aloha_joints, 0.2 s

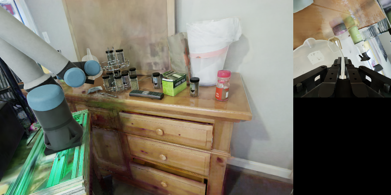R joints -165 -104 160 -137 -13 107, 104 415 132, -28 93 -22, -89 -17 43, 7. Camera 224 -609 355, 24 86 -44, 94 -32 -12
[-2.882, -1.814, 2.792, -2.396, -0.222, 1.875, 0.08]

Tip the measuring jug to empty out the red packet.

[-2.864, -1.834, 2.778, -2.426, -0.219, 1.942, 0.00]
